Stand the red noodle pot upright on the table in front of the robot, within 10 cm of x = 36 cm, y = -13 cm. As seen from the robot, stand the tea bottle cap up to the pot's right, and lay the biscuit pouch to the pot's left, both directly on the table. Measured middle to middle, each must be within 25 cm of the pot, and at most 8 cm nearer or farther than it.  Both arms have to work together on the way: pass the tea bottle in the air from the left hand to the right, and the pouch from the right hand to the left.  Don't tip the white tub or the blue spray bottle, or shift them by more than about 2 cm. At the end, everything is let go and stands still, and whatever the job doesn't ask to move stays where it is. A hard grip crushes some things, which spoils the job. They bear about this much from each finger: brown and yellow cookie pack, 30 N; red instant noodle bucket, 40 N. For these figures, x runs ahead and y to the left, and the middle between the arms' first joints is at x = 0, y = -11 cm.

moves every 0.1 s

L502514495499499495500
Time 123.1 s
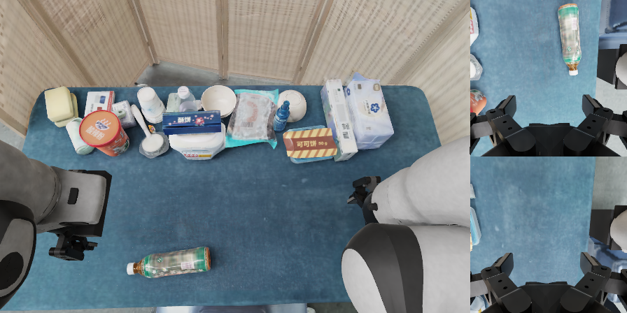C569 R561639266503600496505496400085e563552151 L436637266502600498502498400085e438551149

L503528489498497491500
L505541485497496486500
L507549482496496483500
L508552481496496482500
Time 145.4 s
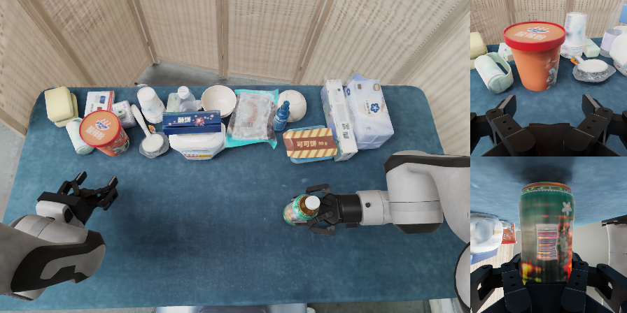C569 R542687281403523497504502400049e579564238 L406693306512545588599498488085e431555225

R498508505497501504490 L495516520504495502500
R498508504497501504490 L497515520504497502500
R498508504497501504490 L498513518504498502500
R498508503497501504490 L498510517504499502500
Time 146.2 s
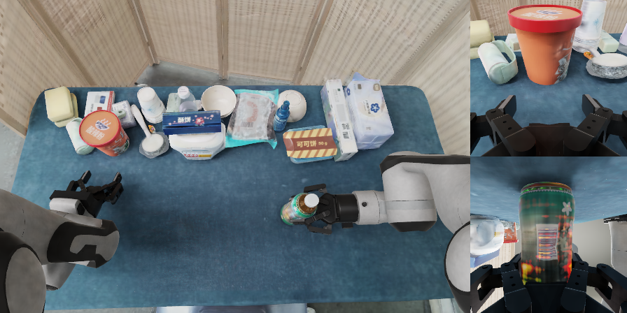C569 R541690282402519497503500400049e581568242 L404702310504545589600498496085e433561235

R501497501 L500502513504500502500
R500498500 L500499512504501502500
R499498499 L500497511504501502500
R499498499 L499496510504501502500
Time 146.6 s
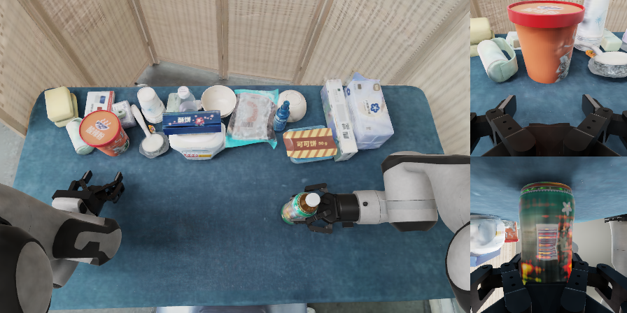C569 R541690283402519497503500400049e581568242 L404703311504545589600498497085e433563236

R499498499 L500495510504502502500
R500498499 L500495510504502502500
R500498499 L500496509503502502500
R500498499 L499498506
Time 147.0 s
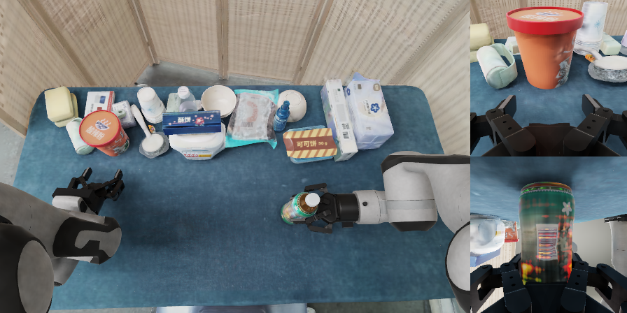C569 R541690283402519497503500400049e581568242 L404702313504543590600499496085e433563237

R500498499 L499500503
R500498498
R499498498
R499498498
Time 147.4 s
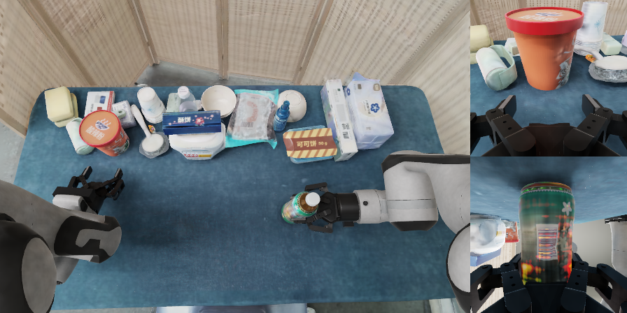C569 R542689283402520498503500400049e581567242 L404702314504542590600500495085e433563237

R499499497
R499499497
R499500497
hold
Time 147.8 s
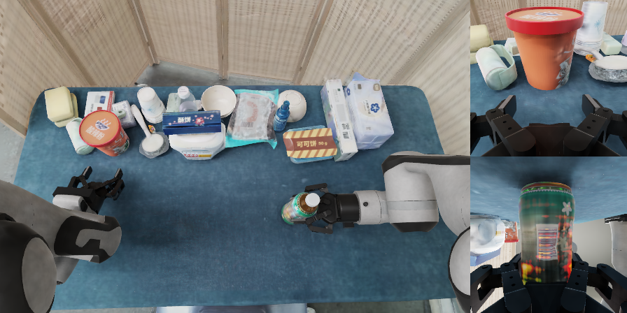C569 R541689283402520498502500400049e581567241 L404702314504542590600500495085e433563237

hold
hold
hold
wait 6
R500500501500499500536 L500503511
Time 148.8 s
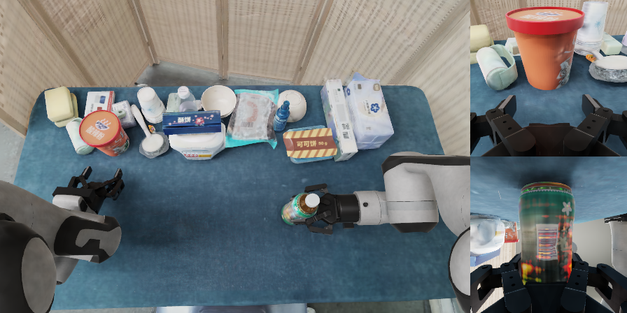C569 R541689282402520498502500400049e581567241 L404702314504542591600500495085e433564237

R500500501500499500536 L500508524
R500500501500499500536 L500511535
R501502501500500500523 L501517542
R516503499499500499510 L502520543497498499500
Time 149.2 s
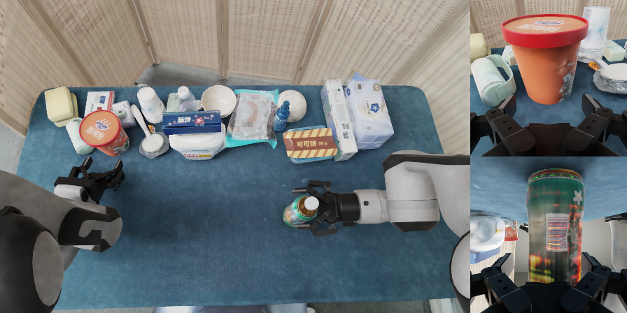C569 R541687283402520498503501400085e581566240 L403701322505540591600502493085e434566240

R531503498 L502521542497497498500
R531503498 L502518531497497498500e499518517
R540501499 L502515524497498498500e497514513
R541501499 L500512517497497497500
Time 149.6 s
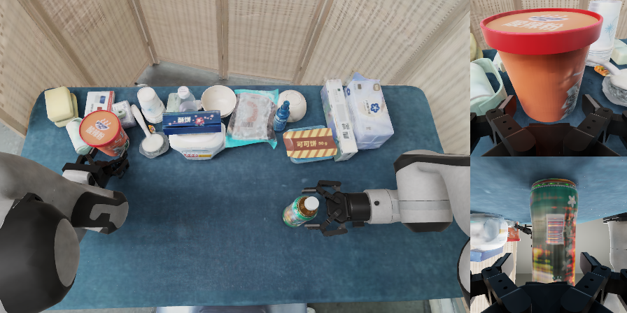C569 R549687283402521498502501400085e582566240 L404704331506541591600502493085e434570244

R537502498 L498508513498497498500
R534504498 L499507511498497498500
R529506498 L501507510497497498500
R526507497 L501507509497497498500
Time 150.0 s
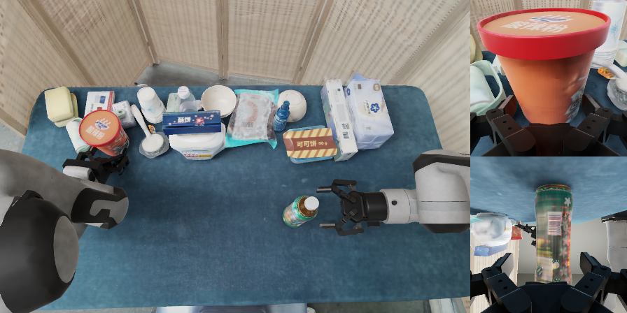C569 R558684284402521499501501400085e586566238 L404704333505541591600502493085e433571245

R523509497 L501507509498497497500
R520510497499498502500 L501507509498497497500
R518511497498498502500 L501508508498497497500e494505504
R514513497498498502500 L501508507498497497500e493505504
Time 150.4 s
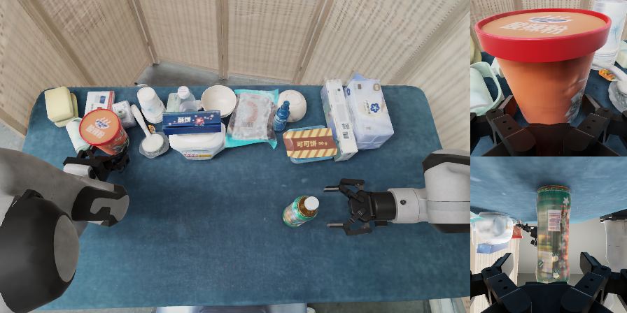C569 R562683284402521499501501400085e587566238 L404704335505541591600502493085e433571245

R511514497498498502500 L501507509498497498500
R509514497 L501507511498497498500
R507514497 L501507513498498499500
R507514497 L502507512498498499500
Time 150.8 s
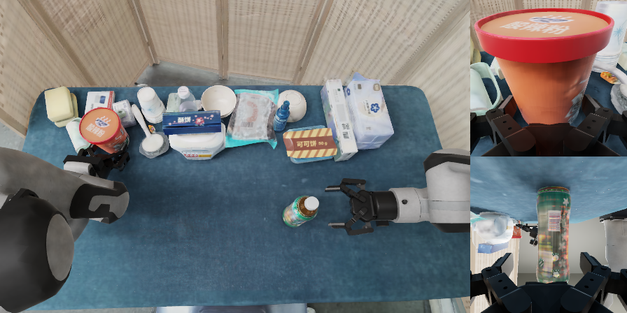C569 R562683284402521499502501400085e588567238 L404704336505541591600501494085e432571245

R507514497 L501507510498498499500
R507513497 L501507507498498499500
R505510498 L501507505498498499500
R503507498 L501507504498497499500
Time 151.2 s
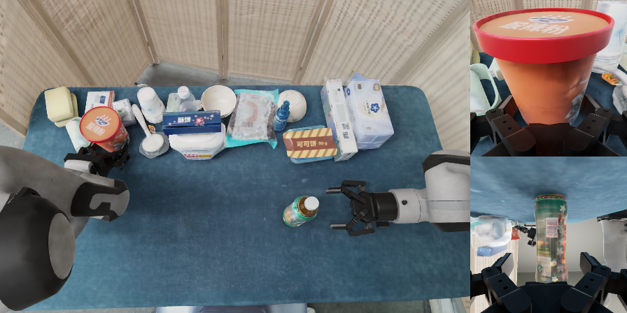C569 R564686283402520497503499400085e589570240 L404705338505541591600501494085e432572246

R500502499 L501507504498497499500
L501506504498498499500
R498496500 L501505503
R499496500 L501504502
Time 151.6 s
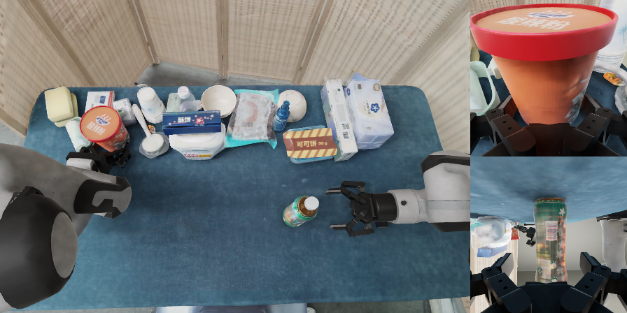C569 R565687283402519497503499400085e590571242 L404706338504542591600501495085e432572246

R498497500 L500503501
R498497499 L500501500
R498497499
R498497499
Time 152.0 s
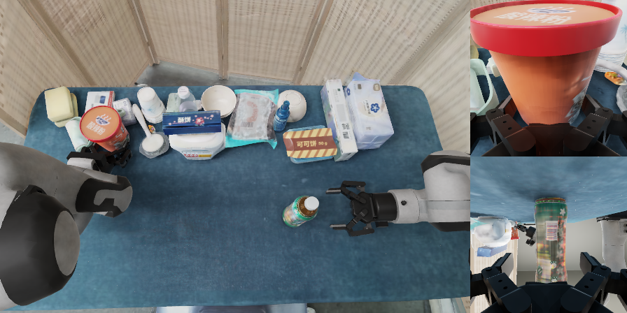C569 R565687283402519497503499400085e590571242 L404706339504543590600501496085e432573247

R498497499
R498497499
R498498499
R498499498
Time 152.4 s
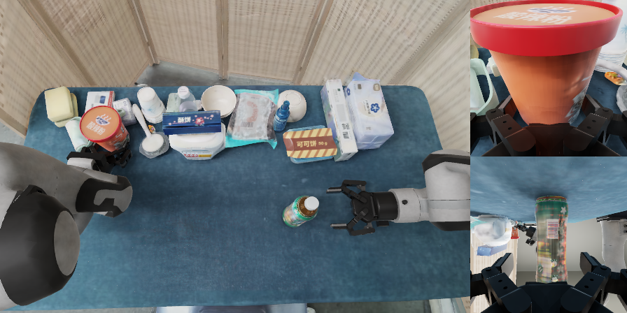C569 R565686284402519497503500400085e590570241 L404707339504543590600500496085e432573247

R498500498
R498501498
hold
hold
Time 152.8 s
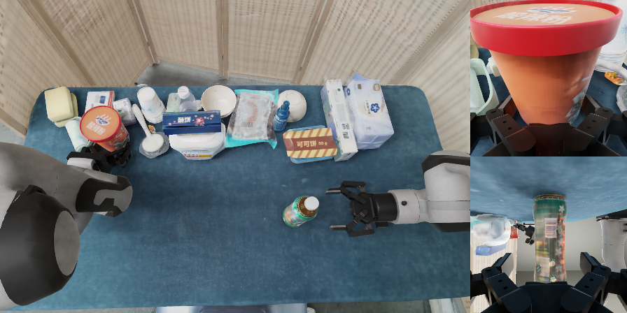C569 R564686283402519497503500400085e589570241 L404707339504543590600500496085e432573247

R501501501
R501501502
hold
hold
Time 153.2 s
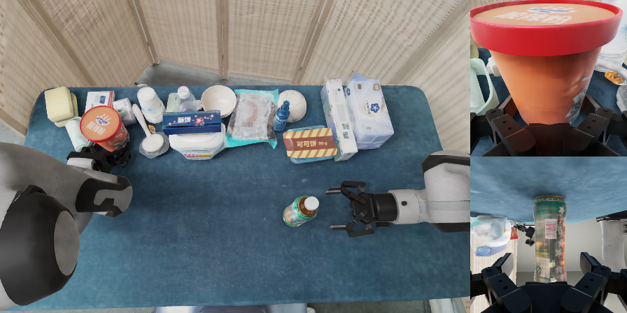C569 R564687283402520497503500400085e589570241 L404707339504543590600500496085e432573247

hold
hold
L500499499500500500475
L500499499500500500475
L500499499500500500477
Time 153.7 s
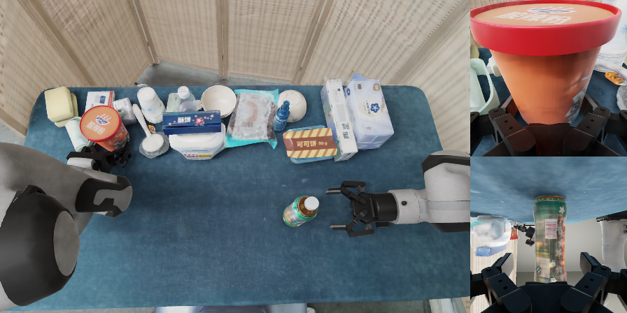C569 R564687283402520497503500400085e589570241 L404706339504543590600500496081e432573246

L501499499500500500480
L501499499500500500480
L501499499500500500480
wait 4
R502492510501500492500 L500486489
R504484518501499484500 L499474480
R504478523502499480500 L499472467
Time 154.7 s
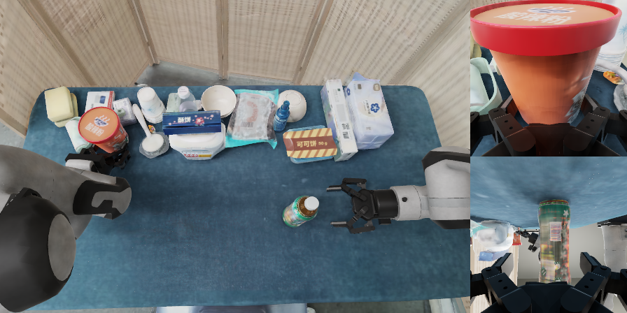C569 R565686287404528497503500400085e587567239 L403705336503543590600500497081e432571244

R502472522502498479500 L498474457
R502472515502498480500 L500480450
R501481504501498486500 L501486461502504501490
R503485501500498486500 L508489463503508501490
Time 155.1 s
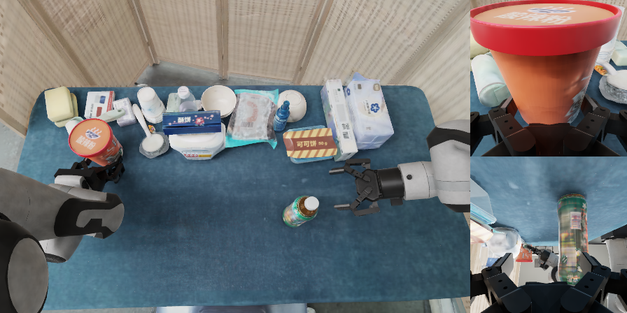C569 R565678295411545497505502400085e580558231 L403700323502545589600498498081e431563237

R505489501500498486500 L513490464504511502490
R506489505500498484500 L517490461504513502490
R503491502500499488500 L512490471504510502490
R502488505500498486500 L520490474504514502490
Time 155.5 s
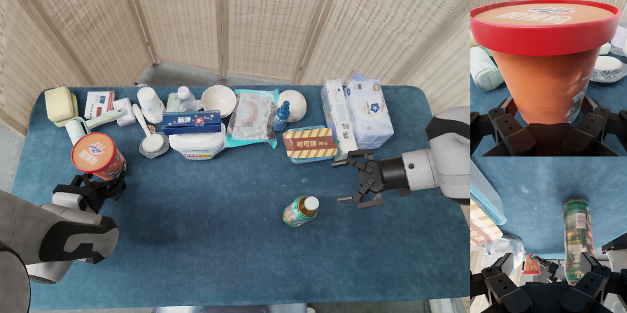C569 R566674299418558497506502400085e576554225 L408700312511545589599497489081e430560233

R503486508500498483500 L528489477504518502490
R503488507500498484500 L528490481504518502490
R500487512500498482500 L532491480504520502490
R498489515501497480500 L535492479505521502490
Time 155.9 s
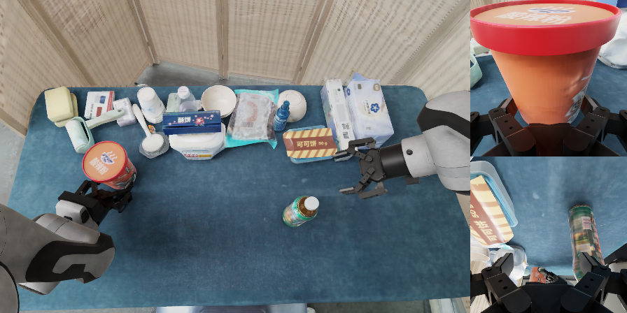C569 R567670304430571497507502400085e572551220 L417700305526545585596497473081e430559231

R498493512500497483500 L530492482505519502490
R494496515500497482500 L532492480505520502490
R493499518500497480500 L534493478504521502490
R495502517500498483500 L529492482504519501490
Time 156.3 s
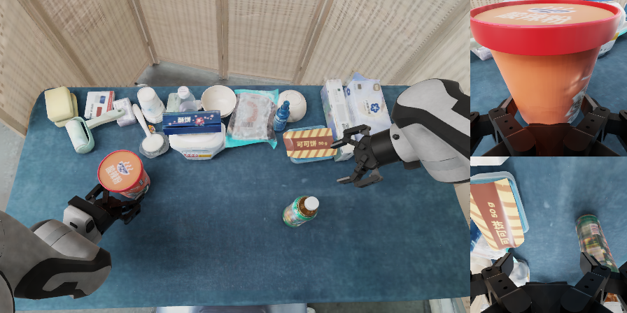C569 R565668310445584498509503400085e569549217 L428700299541545579589497455081e430558230

R492504521500497482500 L532492481505519501490
R491506523500497481500 L535492479505521500490
R493507521499498483500 L532493482505519500490
R491508522499498483500 L535493481504519500490
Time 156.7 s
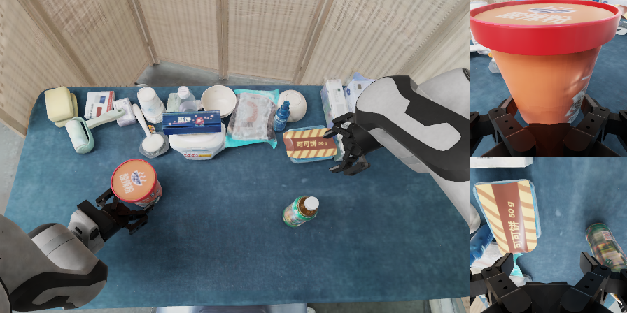C569 R561668317462592499510503401085e565549217 L437700293555544571580497440081e430557229

R492510524499497483500 L540494481504520501490
R494512525499497483500 L543494482504520501490
R493515527499497483500 L547494483504520500490
R493518528498498482500 L550494484504519500490
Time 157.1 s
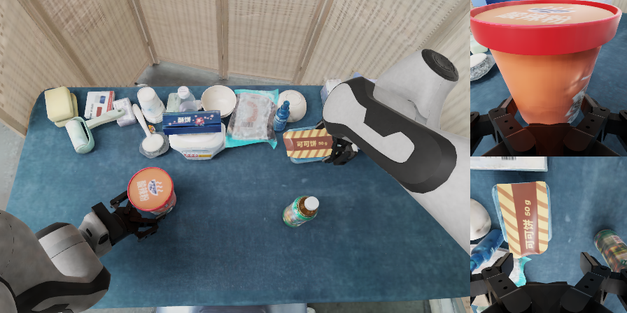C569 R557667323478598501513504401085e563550218 L448700288566545561569497428081e432557229

R493520529498498482500 L551494484504518500490
R496519523498498487500 L539495488504514500490
R498529521498498489500 L539495490503513500490e505498498
R502538519497499489500 L540496491503513500490e506499498
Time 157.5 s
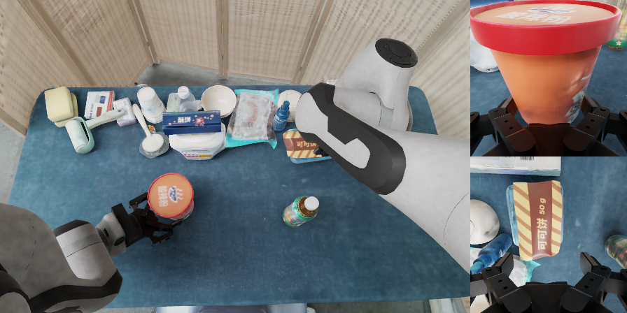C569 R553670329491600502514503401085e559552222 L461699284573543552559497420081e435557229

R504547518497499488500 L545496491503513500490
R504542515497499491500 L534496494503510501490
R504532512497499494500 L534498495503509501490
R507521508497499496500 L537498497504509501490
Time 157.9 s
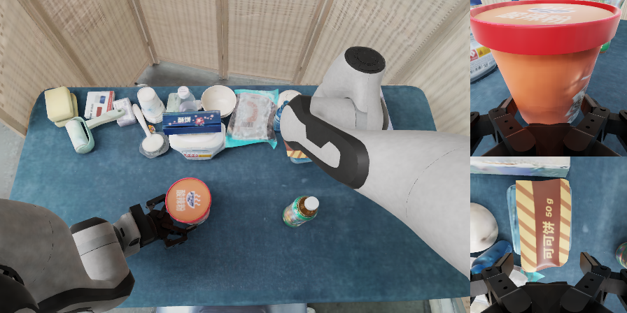C569 R552678332497600502514502401085e557555228 L473699282579543545551497414081e438557229

R510513506498499497500 L545499498504509501490
R510509504498499497500 L536500501503507502490
R510509503498499497500 L539501502503507502490
R508510502498499498500 L538500503503507501490
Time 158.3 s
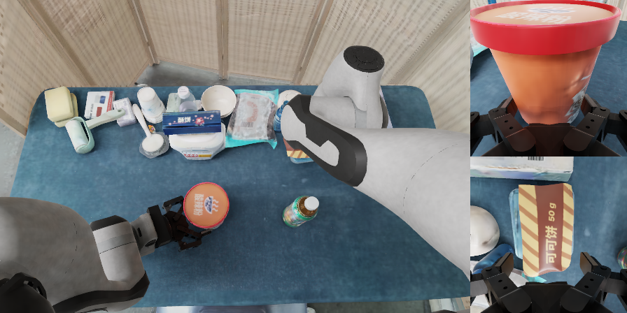C569 R553679333499600502515502401085e557556229 L484699279582543538543497410081e442557228

R504510501 L538500504503506501490
R501507501 L535501505503505501490
R500503500 L526502506503504501490
L519507507503503501490
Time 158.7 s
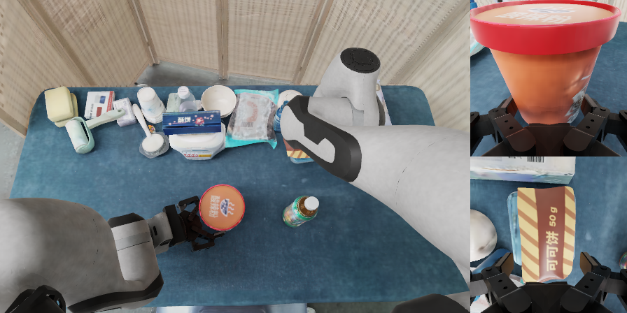C569 R554682333500600500515500401085e557557232 L493698278584543534538498408081e445557228

R499497499 L513512507
R499496498 L511515508
R499497498 L510518507
R500498497 L511520507
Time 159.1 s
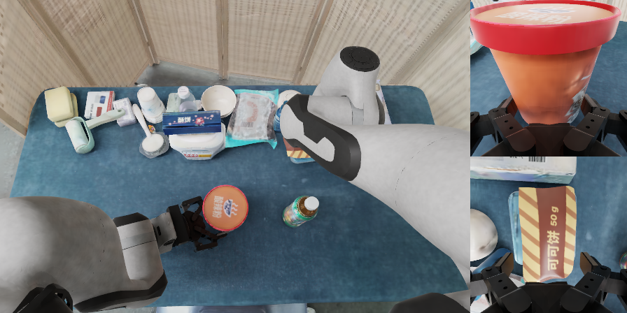C569 R554681334500600500515500401085e556557232 L495700278584543533538498407081e446558229

R500498497 L510518507
R500498497 L509518508
R500498497 L508517508
R500498497 L507517509
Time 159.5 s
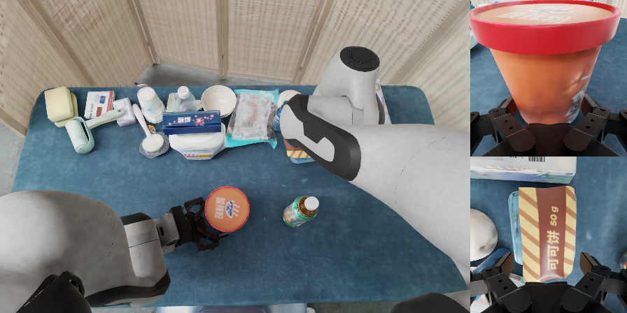C569 R554681333500600500515500401085e556557232 L496703278584544533538498407081e447559232

R500498497 L507514508
R500498497 L507511508
R500498497 L507509508
R500498497 L507507508503501499490
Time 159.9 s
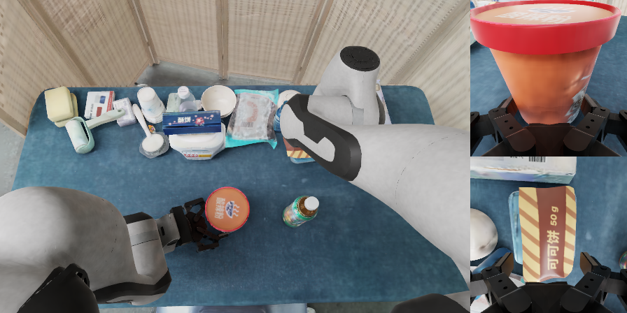C569 R554681333500600500515500401085e557557232 L495704278584544533537498407081e447561233

R500499497 L507507508503501499490
R500500498 L507507508503501499490
L506506506
L505506504
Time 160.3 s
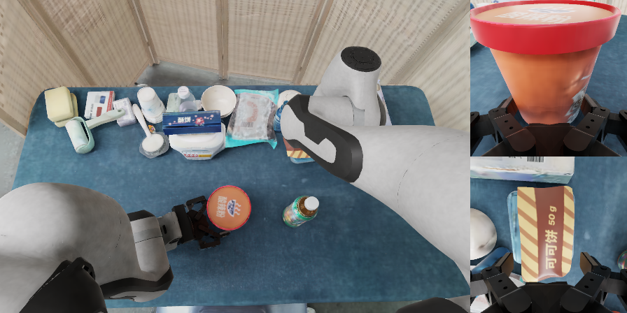C569 R554681333500600500516500401085e557557231 L497705280584543533537500407081e448562235

L503504502
hold
L500498500
L499497500
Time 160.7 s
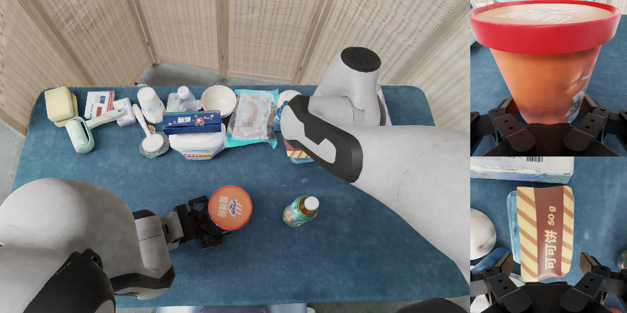C569 R554681333500600500516500401085e557557231 L498706280584542533536500407081e448563236

L498497500
L498497500
L498497500
L498497500
L498497500
L498497500
L498497500
L498497500
L498497499
L498498499
L499499498
L499499498
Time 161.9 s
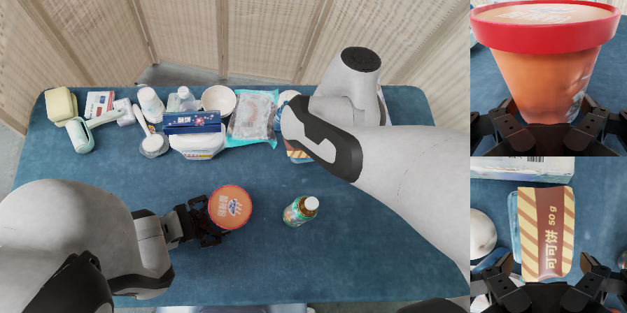C569 R554681333500600500516500401085e557557231 L497706280584542533537501407081e448563236

L499500498
hold
hold
hold
hold
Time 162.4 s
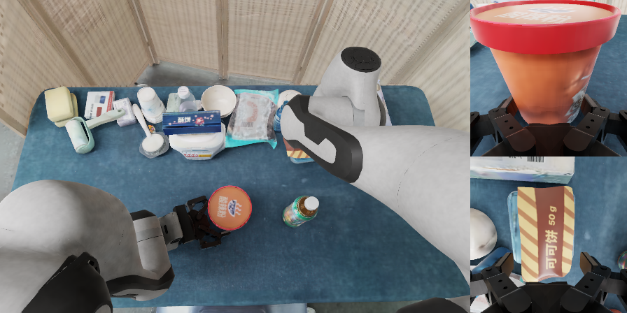C569 R554681333500600500516500401085e557557231 L497706280584542533537501407081e448563236

R500503500 L500500500499500500514
R500506501
R500508501
R500511501500501500500
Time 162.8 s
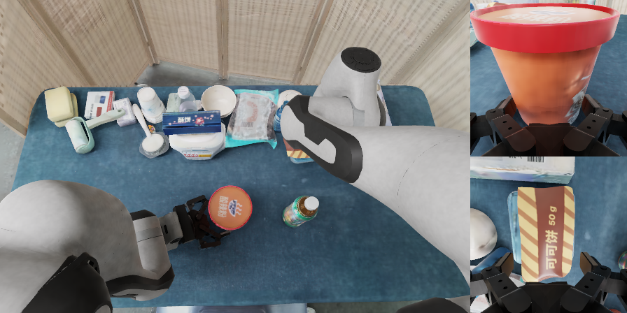C569 R554681333500600500516500401085e557557231 L497706280584543533537500407085e448563235

R500514501
R500515502
R500516503
R499517503
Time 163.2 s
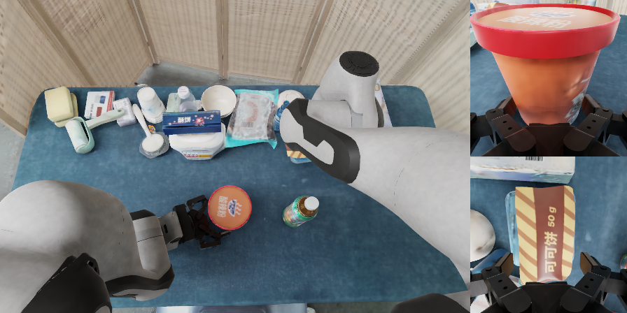C569 R554683333500600501515500401085e556557232 L497706280584543533537500407085e448562235

R499515503
R499515503
R499515503
R498514503
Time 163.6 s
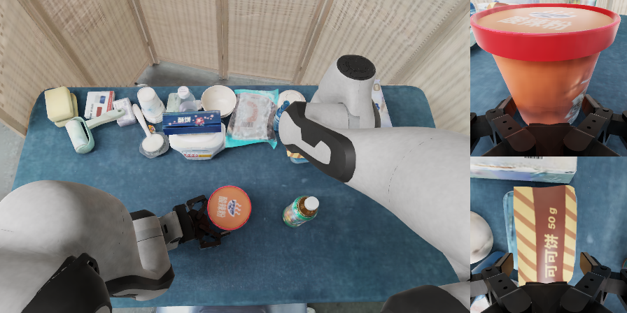C569 R555686333501600500515500401085e556558233 L497706280584543533537500407085e448562235

R498515503
R498515503
R498514502
R497515502
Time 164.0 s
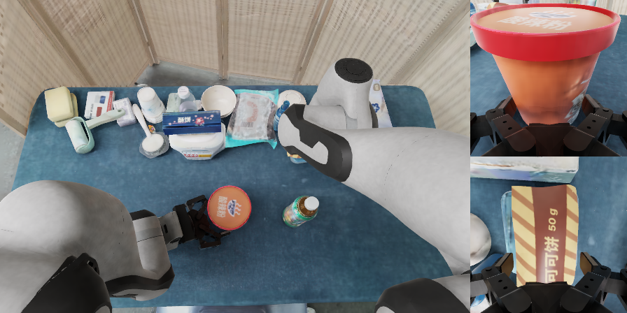C569 R555688333501600500516500401085e556559235 L497706280584543533537500407085e448562235

R497515502
R497514502
R497515502
R497515502
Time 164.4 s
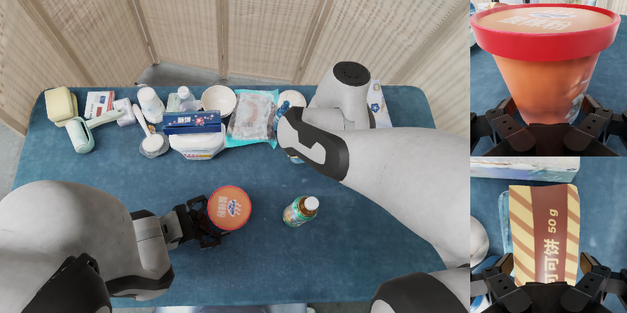C569 R555690333501600501515500401085e556560236 L497706280584543533537500407085e448562235

R496514502
R496515501
R496516500
R496515500
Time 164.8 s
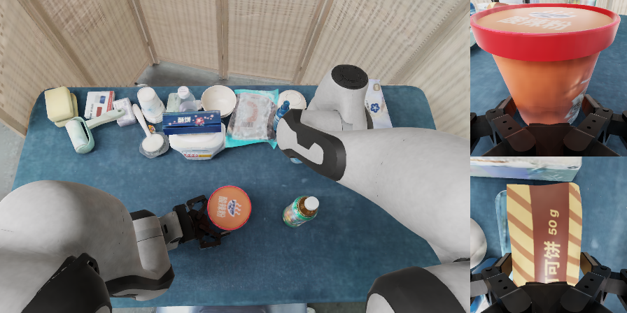C569 R555693333501600501515500401085e555561237 L497706280584543533537500407085e448562235

R496512501
R496510501
R496508502
R496507502
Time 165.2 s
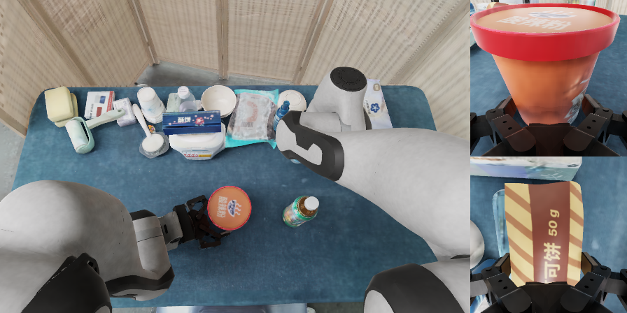C569 R555694332501600501515500401085e555562237 L497706280584543533537500407085e448562235

R496507502
R497506502
R498505502
R500503502
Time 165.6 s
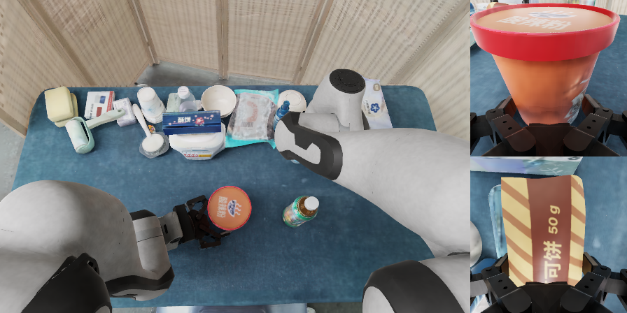C569 R554696332500600500515500401085e555562238 L497706280584543533537500407085e448562235

R500500502
R500499503
R500498503
R500498502
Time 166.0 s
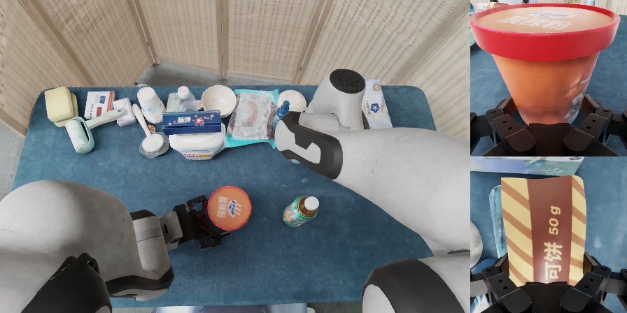C569 R554696333500600501515501401085e555562238 L497706280584543533537500407085e448562235

hold
hold
hold
hold
R500500499499500500489
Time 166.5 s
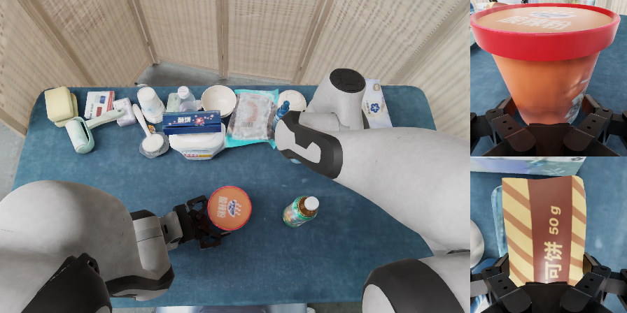C569 R554695333500600501515501401084e555562238 L497706280584543533537500407085e448562235

R500500499499500500489
R500500500499500500491
hold
R500502499
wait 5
R500492499 L487494496
